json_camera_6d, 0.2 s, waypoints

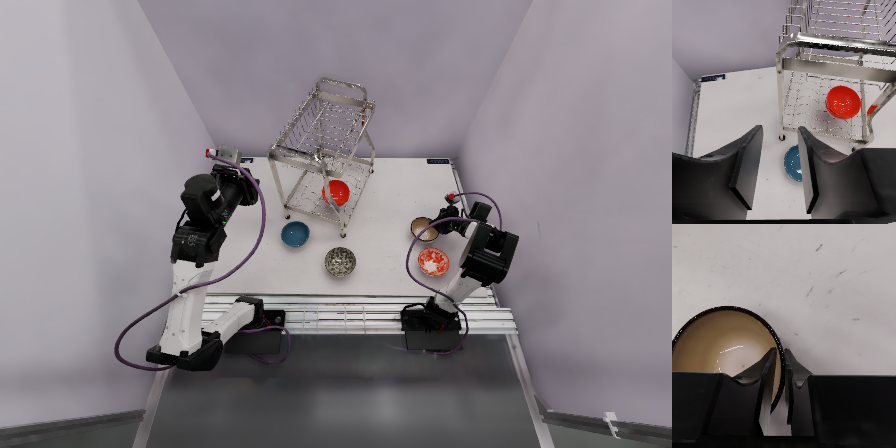R 396 -8 1080, -49 -34 80, 86 -33 39, 8. L -237 -120 721, 17 -74 66, 98 14 -10, 35. Camera 982, -2 -52 -86
{"right": {"position": [0.396, -0.008, 1.080], "rotation": [-0.134, -0.879, -0.457, 0.860, -0.332, 0.387], "gripper": 0.008}, "left": {"position": [-0.237, -0.120, 0.721], "rotation": [0.019, -0.663, -0.749, 0.985, 0.142, -0.101], "gripper": 0.035}}

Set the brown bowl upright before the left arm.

{"right": {"position": [0.395, -0.025, 1.049], "rotation": [-0.132, -0.881, -0.454, 0.860, -0.330, 0.390], "gripper": 0.000}, "left": {"position": [-0.236, -0.120, 0.721], "rotation": [0.019, -0.663, -0.749, 0.985, 0.143, -0.101], "gripper": 0.036}}
